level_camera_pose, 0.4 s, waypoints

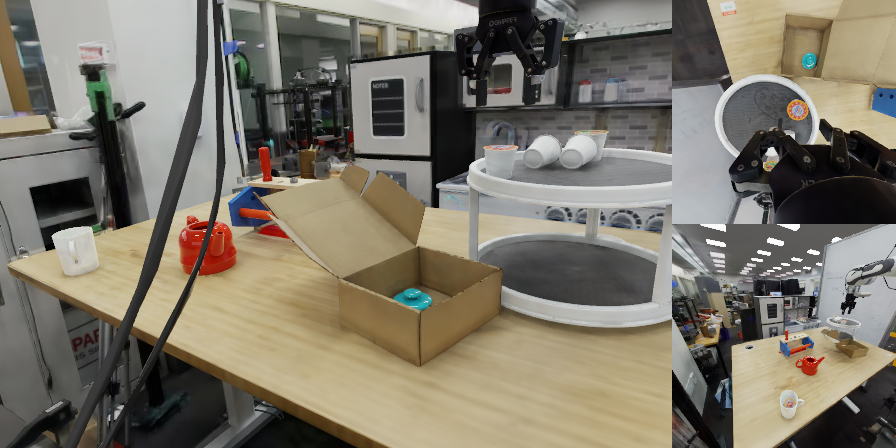R 236 41 648, 0 100 -1, -71 1 70, 67. Camera 326, -2 30 95, 100 8 0
R559510412500600499429501570067

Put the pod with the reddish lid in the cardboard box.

R558528411499600500429499570067
